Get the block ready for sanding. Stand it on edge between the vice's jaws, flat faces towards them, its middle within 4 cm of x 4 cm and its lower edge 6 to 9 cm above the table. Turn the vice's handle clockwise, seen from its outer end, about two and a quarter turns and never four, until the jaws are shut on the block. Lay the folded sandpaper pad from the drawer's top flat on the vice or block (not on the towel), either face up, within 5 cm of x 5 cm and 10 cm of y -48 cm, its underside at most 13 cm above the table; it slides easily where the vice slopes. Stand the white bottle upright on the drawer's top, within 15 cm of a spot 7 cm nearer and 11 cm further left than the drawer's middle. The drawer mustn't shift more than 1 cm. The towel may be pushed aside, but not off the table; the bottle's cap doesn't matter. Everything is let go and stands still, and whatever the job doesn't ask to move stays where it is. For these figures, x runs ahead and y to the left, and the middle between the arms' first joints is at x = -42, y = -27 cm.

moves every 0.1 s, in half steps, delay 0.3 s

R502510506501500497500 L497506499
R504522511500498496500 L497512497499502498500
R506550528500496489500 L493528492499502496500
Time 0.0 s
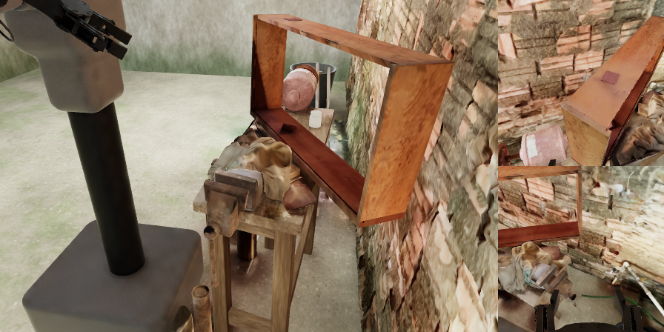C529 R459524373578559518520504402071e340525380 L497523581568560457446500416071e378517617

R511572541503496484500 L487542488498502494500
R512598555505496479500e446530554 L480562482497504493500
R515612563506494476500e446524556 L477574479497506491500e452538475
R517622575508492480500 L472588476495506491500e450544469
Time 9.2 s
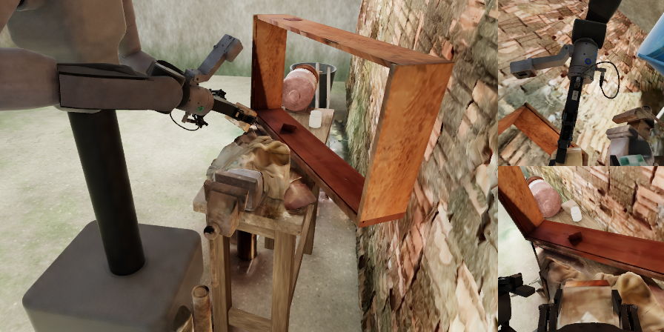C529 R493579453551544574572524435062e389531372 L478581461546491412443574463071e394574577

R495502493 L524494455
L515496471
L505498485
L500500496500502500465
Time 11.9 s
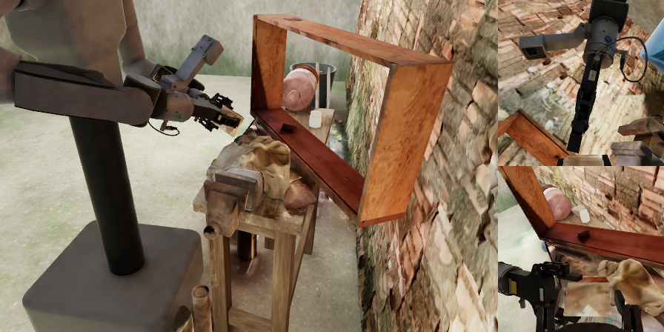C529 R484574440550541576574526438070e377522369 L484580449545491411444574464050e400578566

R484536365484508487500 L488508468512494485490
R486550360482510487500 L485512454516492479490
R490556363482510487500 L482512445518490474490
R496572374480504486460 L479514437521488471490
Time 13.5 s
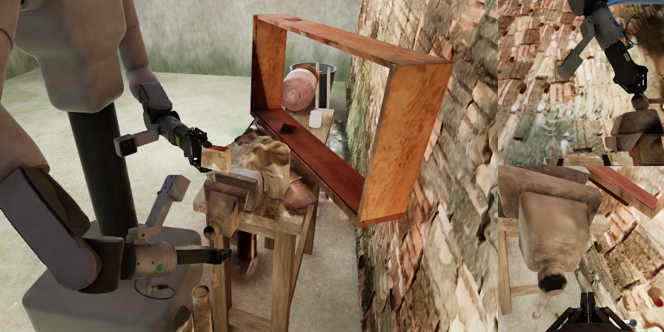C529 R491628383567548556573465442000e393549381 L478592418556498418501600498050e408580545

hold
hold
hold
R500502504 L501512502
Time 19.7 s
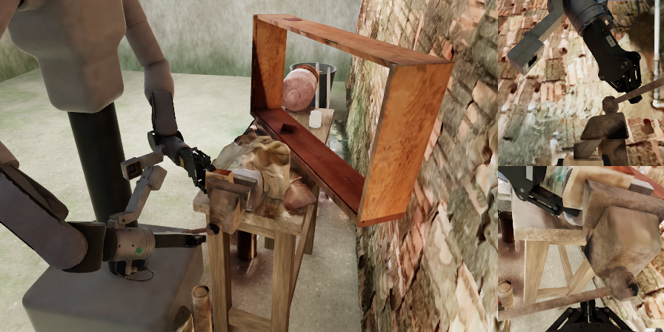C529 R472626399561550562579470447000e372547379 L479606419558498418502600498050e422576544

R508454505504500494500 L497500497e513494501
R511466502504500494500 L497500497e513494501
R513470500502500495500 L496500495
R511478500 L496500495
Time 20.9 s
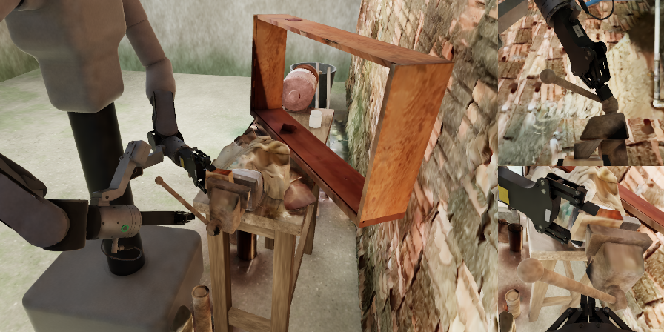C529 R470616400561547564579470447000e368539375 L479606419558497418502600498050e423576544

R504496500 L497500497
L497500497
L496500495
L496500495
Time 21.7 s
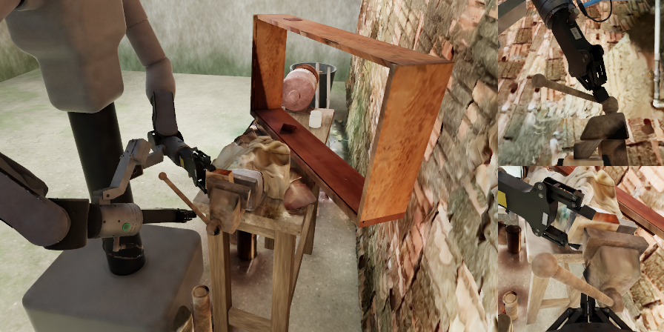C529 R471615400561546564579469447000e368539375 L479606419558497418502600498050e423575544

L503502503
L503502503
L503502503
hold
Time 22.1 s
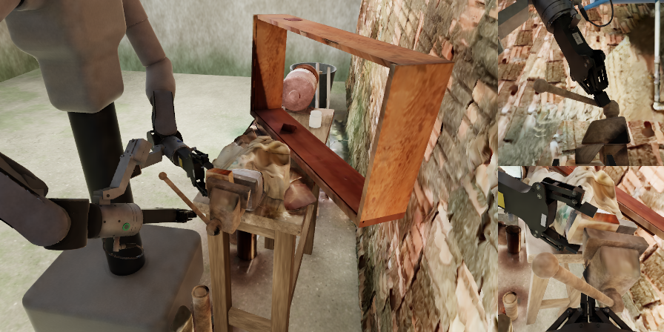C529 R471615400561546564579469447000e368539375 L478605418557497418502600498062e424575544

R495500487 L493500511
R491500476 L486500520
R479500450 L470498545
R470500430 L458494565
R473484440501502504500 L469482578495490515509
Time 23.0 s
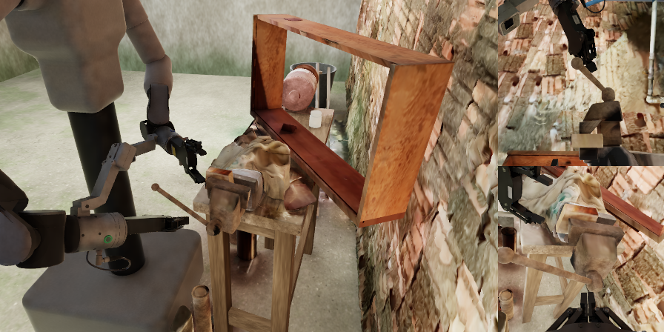C529 R470605387566540564575471441000e367532373 L473601436565502424488599492070e416576562

R520406537518508508540e496416484 L513440591478470544500
R532434574517502511540e498462494 L518450594478468544500
R543456597514498510540 L520458593478470544500
R551468613515496507530 L529470600477468541500
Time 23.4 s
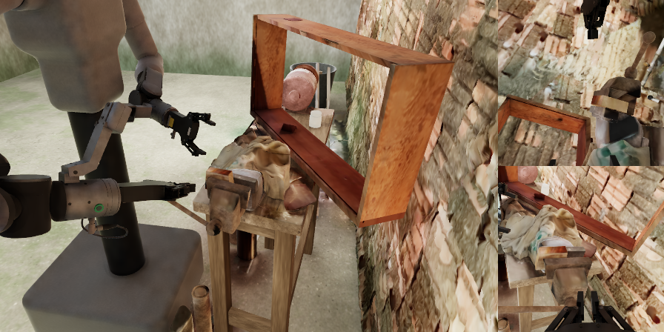C529 R475584389571532563570479432028e366523370 L475591452576514437463590476070e407575572

R559466617515496505517 L535476606473466538500e423492518
R560460621514498503505 L542494612470464535500e415490512
R558456621514498503500 L547506619468462533500
R550452622514498503500e533578526 L552520623470462533500
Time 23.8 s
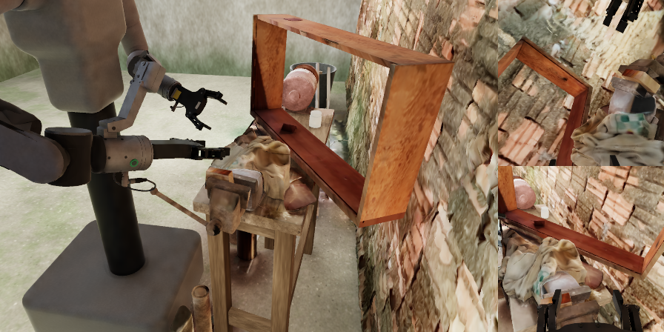C529 R487576409569530566571490430069e367526371 L481585472582529450446569452070e396574578

R544448623514498503500e539576530 L557526624469462531500
R537440623508502504500 L559530623469460531500
R533440622500504504500 L559530625471460530500
R523434624497502503500 L561528618471462530500
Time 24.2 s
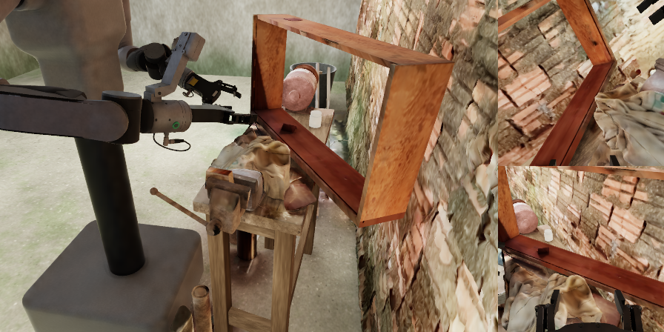C529 R500564434570525566569500427070e375542376 L492590498584541466450537422070e382573577

R520430623497504503500 L563528611471462530500
R516426622497504503500e587554555 L576532606478454521500
R513422625497502503500e601554571 L588536604485448512500
R514420625499502503500 L596542586488446509500
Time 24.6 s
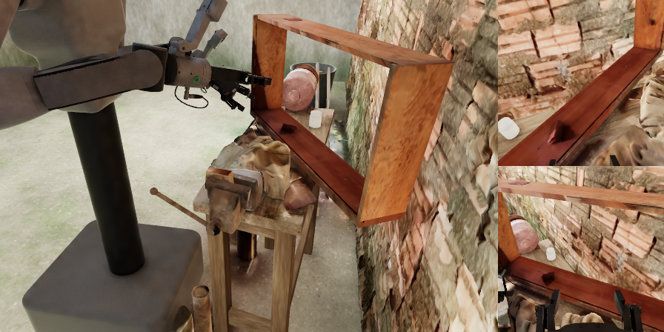C529 R506551456574529561564500423070e388552384 L504596520581554478469509406070e380575567

R515422627499502503500 L604544574488446509500
R517432632497504503500 L616540555491454505500
R518440639497504503500 L624536546496462500500e624500460
R521460644501504502500e593496630 L611528535499468498500e614490485
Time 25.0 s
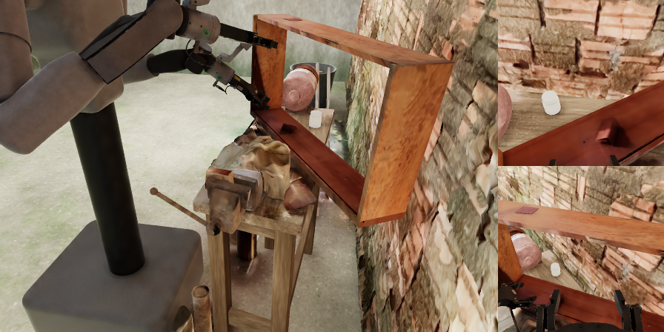C529 R510538475576533556559500420070e406559398 L521604536581559502501502400070e390579554

R525474647503506501500e573486620 L595524531503476501500
R530496643499508503500 L566514516500484500500
R529502647499506503500 L541508512500488500500
R526510627499506503500 L518506508e525494521
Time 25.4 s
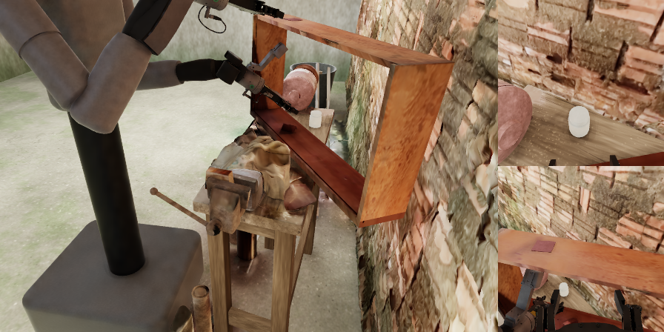C529 R517528500580533550552500415070e425560423 L542611544578559520524500403070e410579545

R522510609498506501500e530464570 L508500504e514498531
R513512574e527466533 L502498506
R507510547494500502500
R503510520
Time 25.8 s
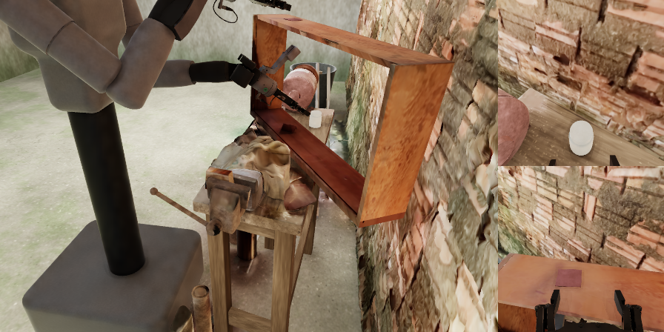C529 R524527526583533544546502411070e433555443 L547612545577559524529500404070e418577544

R499510513 Le500500513
R498514505 Le500500513
R496512506
R496512506
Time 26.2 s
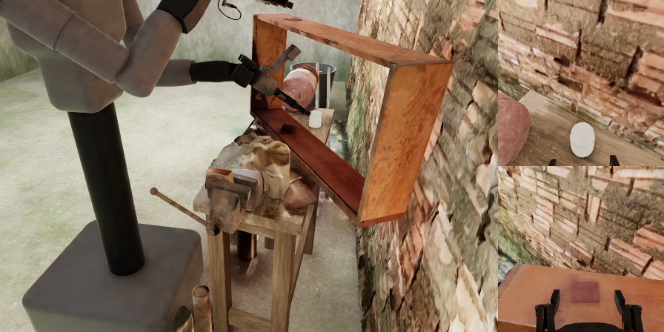C529 R525526530584534543546501411070e436551446 L547612545577559524529500404070e418577546

R496512506e501498491
R497510503
R503504497
hold
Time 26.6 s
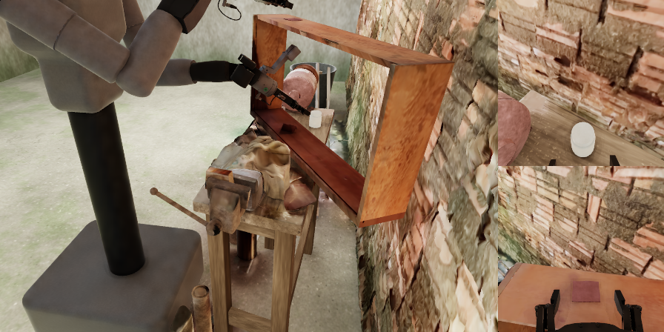C529 R524527531583534544547501412070e436551446 L547612546577559524529500404070e418577547

hold
hold
hold
hold
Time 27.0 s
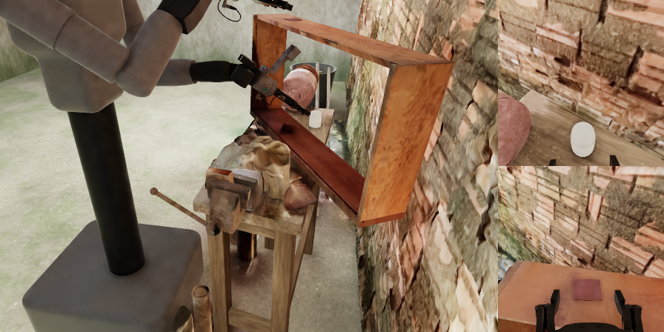C529 R524528531583535543546500411070e436551446 L547612546577559524529500404070e419577547

hold
R513508506 L506506500
R526516512 L513512501
R538524516 L521520505
R545526517e526462484 L528526507e527490520
R528524513e523466476 L531530510e534486522
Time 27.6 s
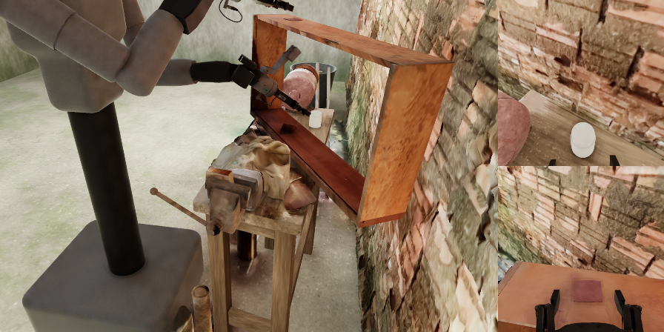C529 R527529532583535544546500411070e437549445 L549614546577559524529500404070e420577548

R514516497 L533526513
R501514497 L534528511
R500516500 L536528510
R498514501e508486480 L529524508
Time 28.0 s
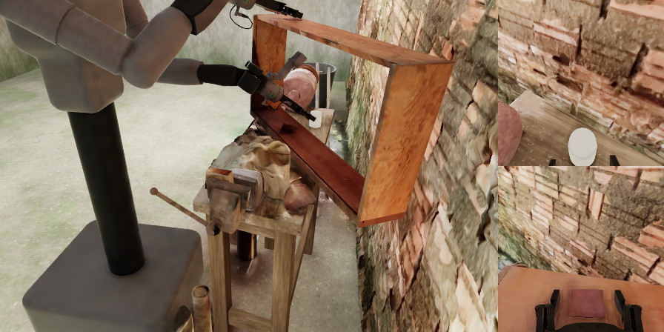C529 R532534534583535544546500411070e440545443 L554619547577559524529500404070e426574550

R498508501e511480479 L522516507
R499508498497500499468 L511508502500502500460
R500508500497500499468 L504502500500502500460
R497508503498498501478 L501500502502500499469
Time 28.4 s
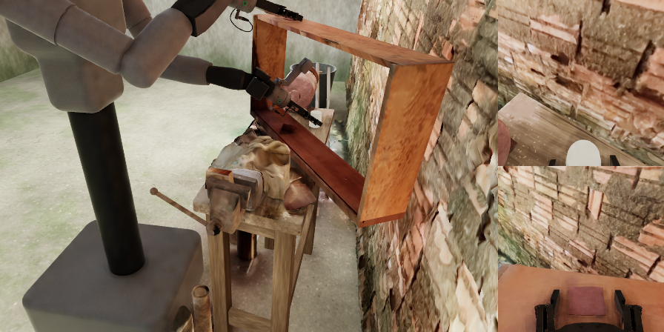C529 R532535534583534544546501411070e441544441 L560624549577559524529500404070e431572550

R497508503499498503494 L500500500500500500487
R496508501499498503494 L500500500500500500487
R496508501499500503494 L499500498500502500487
R498500501501500502504 L497490499
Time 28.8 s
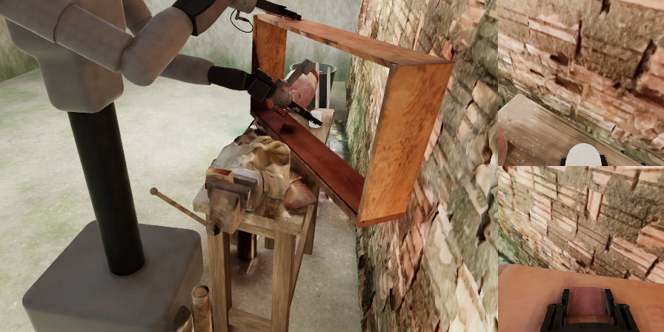C529 R533535534584533543546500411044e442543439 L561624549577559524529500404042e432571550

R499492503 L496480500
R499472503 L493460498
R499454503e518462496 L489444498
R501452502e520458490 L491450499e492504518
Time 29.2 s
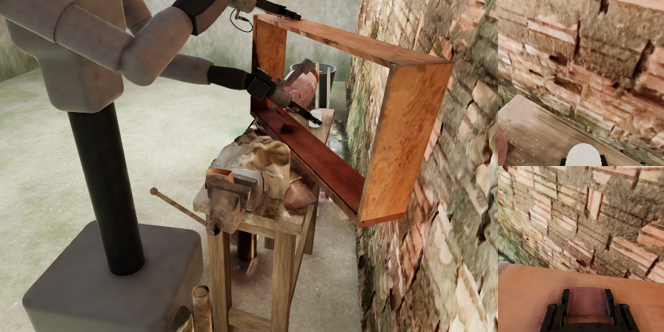C529 R533535534583534543546500411044e442541439 L560623549578559523528500404042e431572550

R505460496 L494466500e496500517
R503478497 L496486501
R503488497 L499496498
R502492499
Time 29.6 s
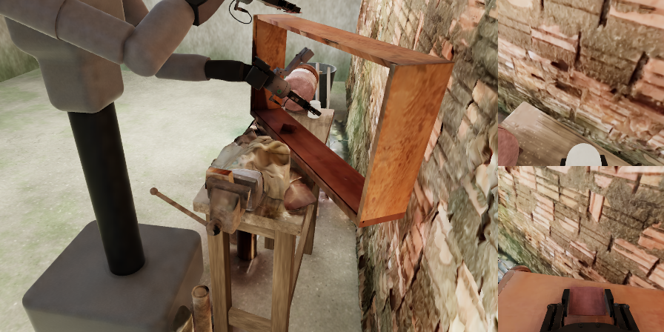C529 R532529534583535544546501411044e444537439 L559614549577559523529500404042e430573552

R502492499
R502492499
R502492499
R500496500
hold
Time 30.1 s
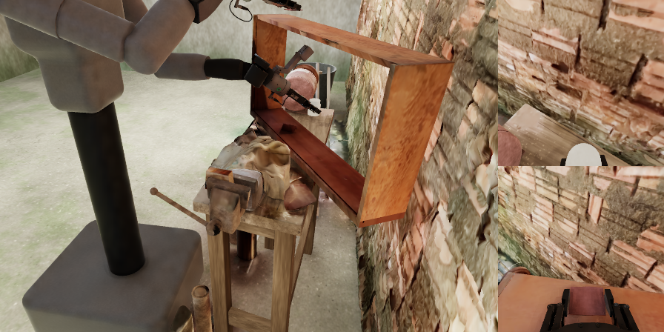C529 R532528534583535543546500411044e444536439 L559613548578559523528500404042e430573553

hold
R493498492 L490494497
R486498484 L481486494
R467502463498502501500 L454470485
R453504447498504501500e487518449 L432460478
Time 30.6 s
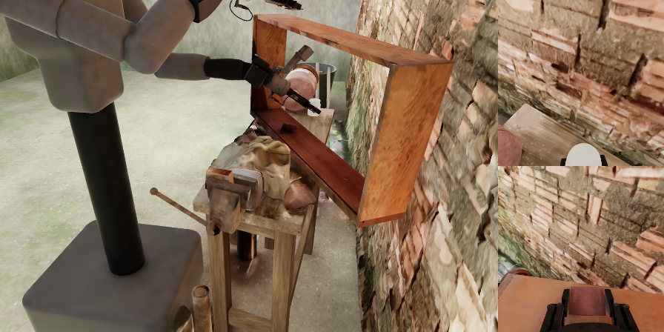C529 R532527534583534543546500411044e444537437 L558613548577559523528500404042e428573553

R434504431500506500500e477530434 L405468463497510499490
R424504415499508498500 L386480453497520499490
R422512405500506500500 L374488449500524500490
R428516399501506502500 L374486442500526500490
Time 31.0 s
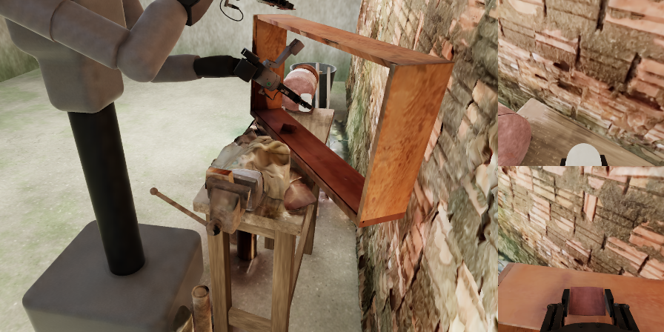C529 R521527521585534540542499409044e440542428 L542606543579559519524500403042e415577555

R458530388500508500500 L392472438500532500490
R483540385500510500500e426544421 L410462437500540500490
R508556379501512502500e422536422 L435446441500550500490e475476586
R522562387501510502500 L450440442502556499490
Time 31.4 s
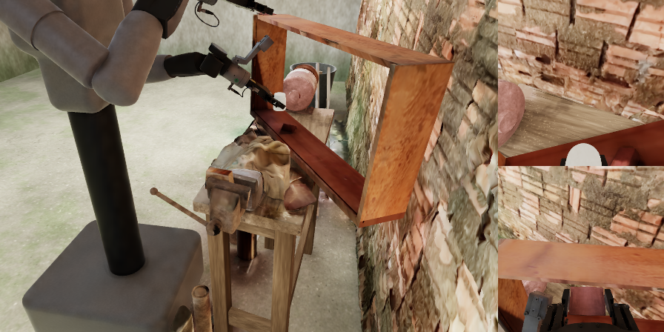C529 R510529504587533537539500408044e432548415 L521602532581559505506500400042e400578563

R531564382499510503500 L469426450503556497490
R531562384499510503500 L476422451501556497490
R531562382498512501500e430500443 L489402459500542496490
R531564382497512503500e431500453 L495390463502532495490
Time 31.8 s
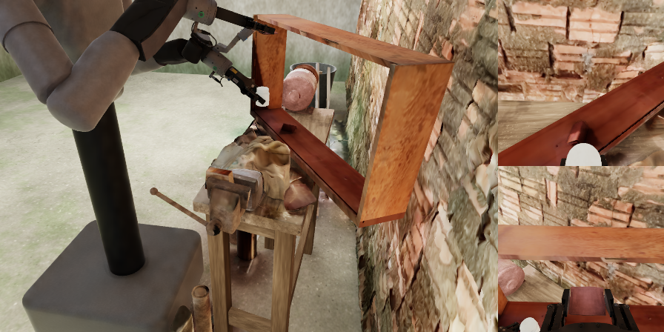C529 R513539482589533531533501406044e418552400 L510592518575560473467499406042e397574578

R516572383500512504500 L506370466500520496490e586488496
R504572383499512503500 L515358477500508496490e612466507
R476580389499520503500 L522346479499506492490
R457580396498532501500 L518348480502508493490e632404538
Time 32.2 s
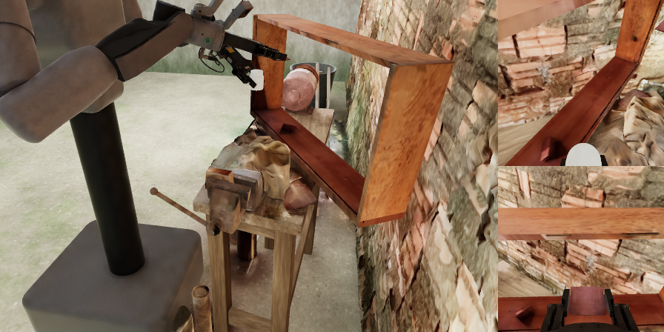C529 R519550459591533525526501403044e404551388 L506573510565561455445498417042e410566587

R431582419498534501500e412520494 L522342483504506492490e629394526
R419582432499532503500e412518499 L525340486504506492490e619378522
R409584438501530504500 L536362493502504493490e591388515
R407582439501530502500 L551392506501500491490
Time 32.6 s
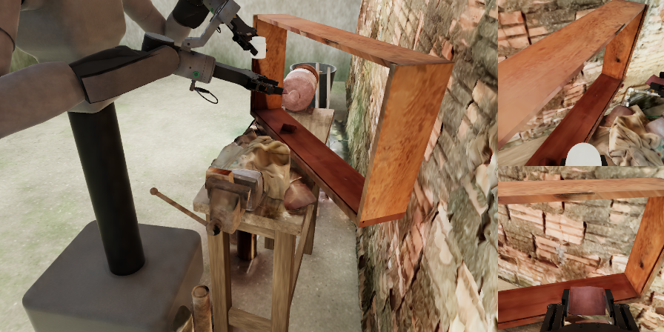C529 R513563438595531505506499400044e389550382 L508548505563560451441497420042e430554590

R415578444501528502500 L573442518500494496490
R422578452501526504500 L594470529499490498490e528464494
R442570464501516502500e452506509 L597494530498490501490e517462504
R457568476500506504500e460502506 L595500537500490500490
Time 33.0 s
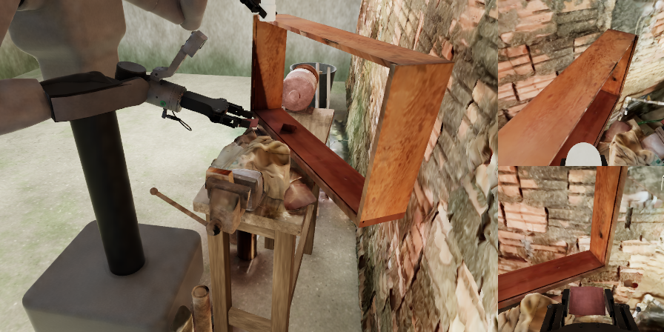C529 R496577425594530484483500401044e375551382 L517527505565559452440501420042e445538592

R471564479 L565510527500492500490
R479556484 L540516515e501484508
R488542490 L516522503e492478520
R492534496 L509522507
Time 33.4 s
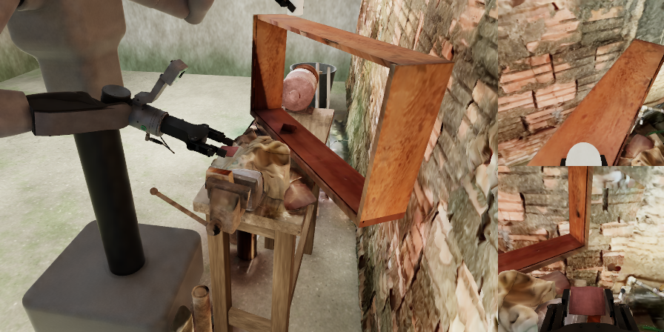C529 R487590418592530477476500403044e367552382 L535528511567559455445500417042e448533592

R497524499 L503518501
R497524503 L500518500
R499514503 L500510500e494478517
R499508503 Le497476516
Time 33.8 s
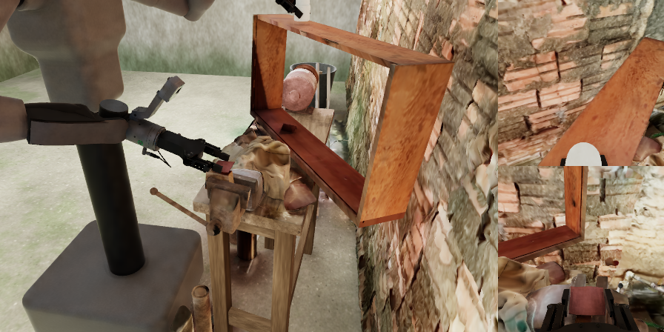C529 R486596417592531477476500403044e366552383 L537532512568559455445500416042e447531594

hold
hold
hold
hold
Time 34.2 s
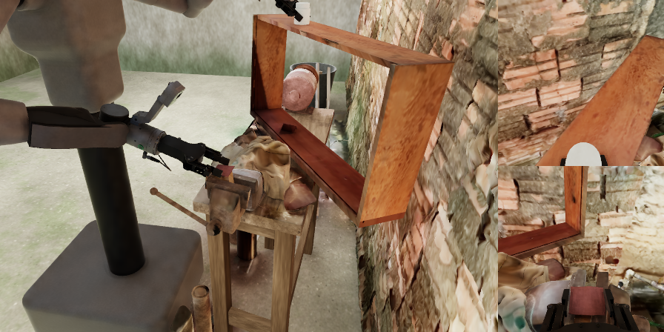C529 R486597417592531477476500403044e366553383 L537533512568559455445500416042e446530596

R498502501500500500523 L499500498500500500526
R498502501500500500523 L499500498500500500526
R498500501500500500516 L499498498500500500519
hold
hold
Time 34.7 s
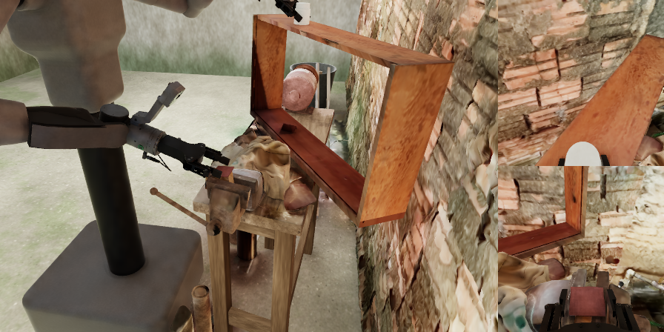C529 R486597417592531477476500403064e366553384 L537533512568559456445500416064e446530596

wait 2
R500486500 L493494505
R500474500 L486490509
R492448501500494500500 L474474522
R481430505500486500500 L461462532e471454543
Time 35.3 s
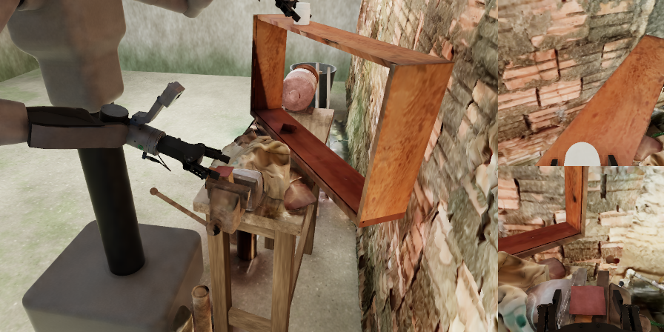C529 R485596417592531477476500403066e365551382 L536533512567559455445500417066e446529597

R479442506499484498500 L456454536e464446547
R480464503497486499500 L459454539
R487486500498492501500 L469468526
R496494500 L482476520
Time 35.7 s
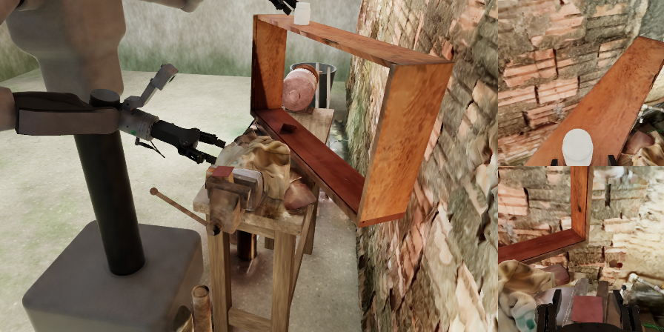C529 R483585418594530484483501401066e364543378 L529526516567559455445499417066e442524602

Re495504504 L493488509e487482511
Re495506504 L500494504e494484507
hold
hold
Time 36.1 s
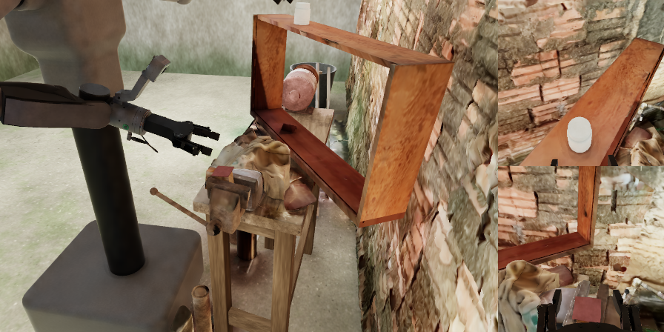C529 R481583418594530487486500401066e363538375 L524522520568559455445500416066e438519606

hold
hold
hold
hold
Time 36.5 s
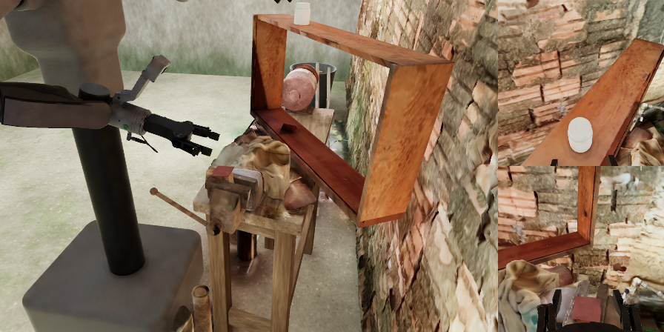C529 R481583418594531487486500401066e363538375 L524522520568559455445500416066e437518607

hold
hold
hold
hold
hold
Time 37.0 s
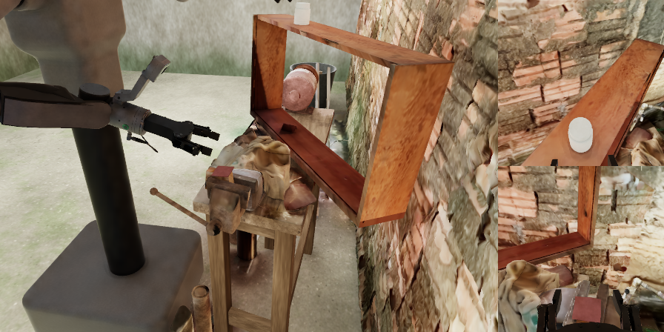C529 R481583418594531487486500401066e363538375 L524522520568559456445500416066e437518607

hold
hold
hold
hold
